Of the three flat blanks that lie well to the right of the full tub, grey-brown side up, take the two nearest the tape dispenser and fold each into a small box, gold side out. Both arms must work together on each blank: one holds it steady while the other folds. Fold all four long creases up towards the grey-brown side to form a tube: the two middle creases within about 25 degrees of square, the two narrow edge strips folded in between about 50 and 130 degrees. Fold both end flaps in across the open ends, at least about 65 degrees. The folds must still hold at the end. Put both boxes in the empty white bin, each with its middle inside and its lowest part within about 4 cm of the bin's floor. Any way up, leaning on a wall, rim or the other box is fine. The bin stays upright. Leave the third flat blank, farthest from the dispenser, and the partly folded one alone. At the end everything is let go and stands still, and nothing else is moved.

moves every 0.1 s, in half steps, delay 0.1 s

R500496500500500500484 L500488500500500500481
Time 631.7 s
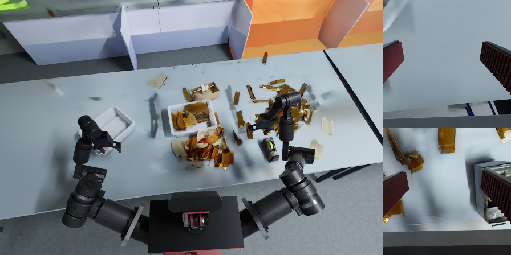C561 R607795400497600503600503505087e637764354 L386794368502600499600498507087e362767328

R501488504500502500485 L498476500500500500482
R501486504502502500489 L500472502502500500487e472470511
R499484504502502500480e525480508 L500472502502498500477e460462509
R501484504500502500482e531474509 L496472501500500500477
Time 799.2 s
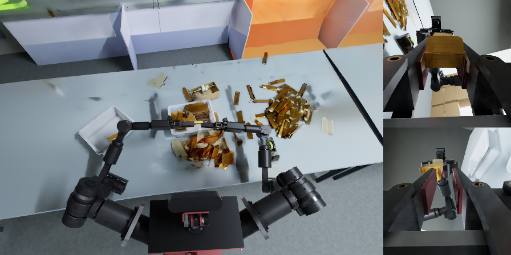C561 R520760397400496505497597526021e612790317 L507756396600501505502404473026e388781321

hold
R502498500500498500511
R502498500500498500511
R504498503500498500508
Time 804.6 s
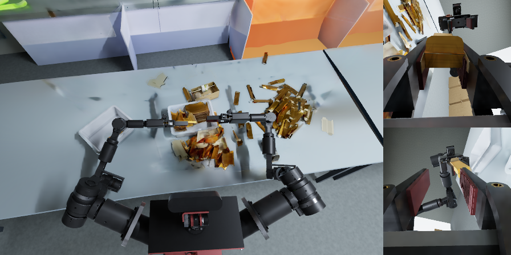C561 R526755404400498495497596526040e618783334 L488770406598519510521415452026e377776324

L339570575540496537500e426460517
L315564573539498541500e420454514
L296552566539500543500e419448512
L284536560539502545500e419442508
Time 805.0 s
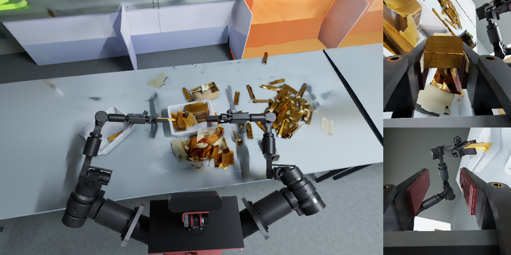C561 R526755404400498495497596526040e618783334 L454782419590540518541440431026e364769326

L279522546535504545500e420438504
L279508532533506542500e425438499
L287492520530506540500e430438494
L304482506524506537500e436438493
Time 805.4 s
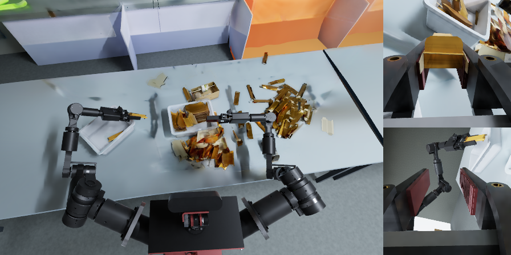C561 R526755404400498495497596526040e618783334 L404784426573562528550478416026e347755326

L324474498518506534500e445440490
L349470490516506527500e455448492
L378470487512506522500e465458490
L413478489507504516500e475466492
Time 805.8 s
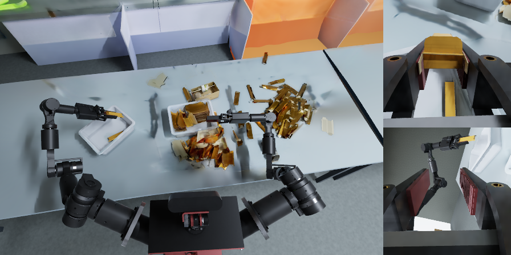C561 R526755404400498495497596526040e618783334 L376779424562572531548497412026e339746325

L448484493505502509500e485480495
L480492497e494492497
L496498499
hold
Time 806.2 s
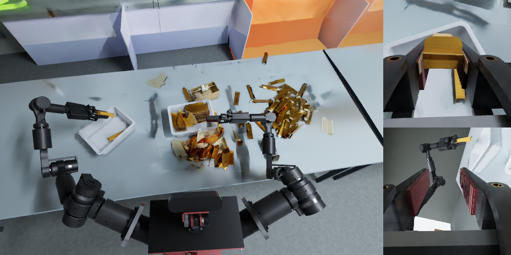C561 R526755404400498495497596526040e618783334 L371778423560573532547500412026e337744324

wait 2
L502542511e508516499
L512640526500500498500e529552495
L521720522e547578488
L522698500e543568485
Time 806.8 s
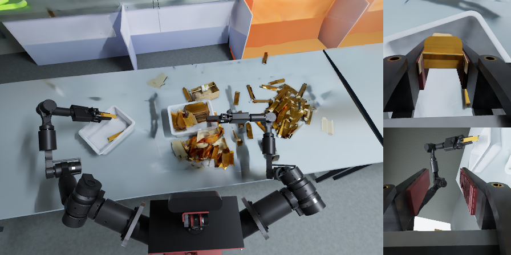C561 R526755404400498495497596526040e618783334 L372801428560572534547502412026e340750323

L514594492e520532491
L505522497
hold
hold
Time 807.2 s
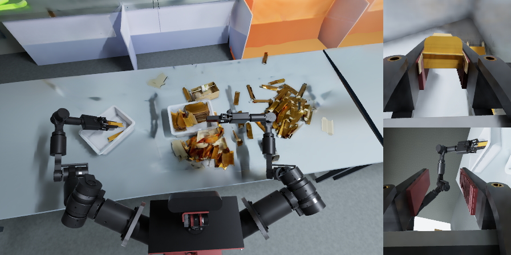C561 R526755404400498495497596526040e618783334 L374815426560573532547499412026e344756322

hold
L500500500500500502518
L500500500500502502518
L500500500500502502514
hold
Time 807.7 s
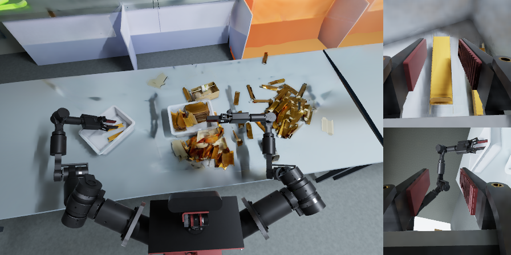C561 R526755404400498495497596526040e618783334 L374814427560573532547500412041e344756322

L498490498
L494480497
L490462496
L489448494
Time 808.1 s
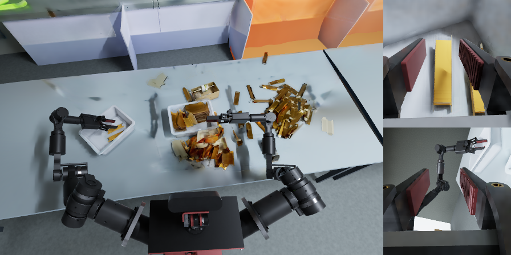C561 R526755404400498495497596526040e618783334 L373811426560574531547500412041e343754322

L485430493
L481416493
L479406492502500500493
L479402490502500500493
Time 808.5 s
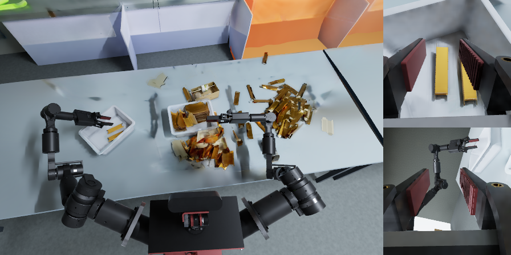C561 R526755404400498495497596526040e618783334 L370794424560574532547499412041e339749323

L479404490502500502490
L479408492
L483426495
L487442496
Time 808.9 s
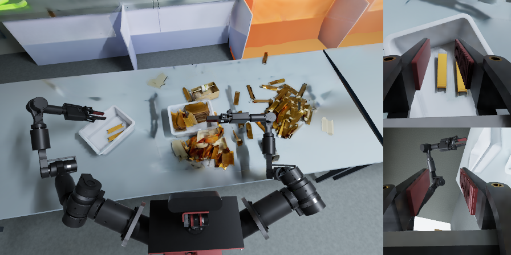C561 R526755404400498495497596526040e618783334 L366774422560573532547500412030e335741324

L494470497
L498490500
hold
hold
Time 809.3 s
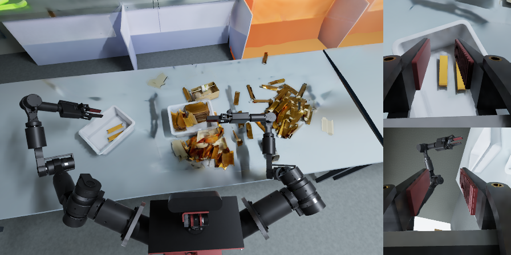C561 R526755404400498495497596526040e618783334 L365772422559573533548501412030e334739324

hold
hold
hold
hold
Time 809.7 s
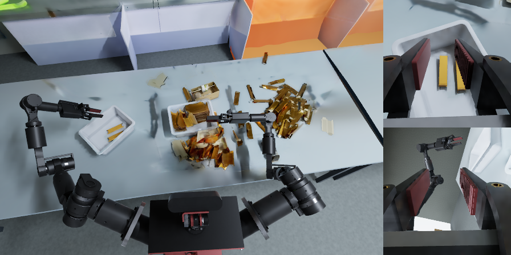C561 R526755404400498495497596526040e618783334 L365772422559574533547501412030e334739325

hold
hold
hold
hold
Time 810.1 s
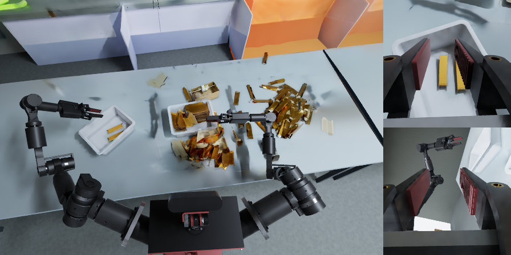C561 R526755404400498495497596526040e618783334 L365772422559574533547501412030e334739325

hold
hold
hold
hold
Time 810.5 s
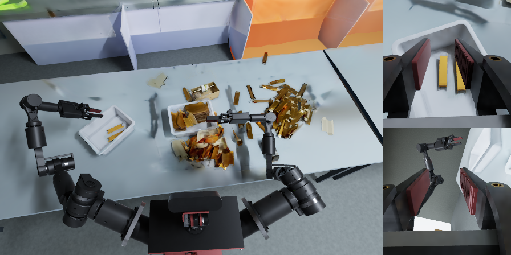C561 R526755404400498495497596526040e618783334 L365772422559574533547501412030e334739325

done
